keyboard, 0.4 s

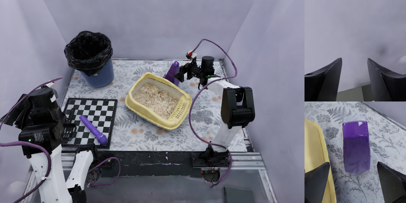R 185 719 679, -66 33 68, 72 4 69, 84. L -456 492 233, -91 28 31, 31 95 7, 45. Camera 887, 1 84 54, 100 -2 0

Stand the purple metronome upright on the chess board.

R> r1
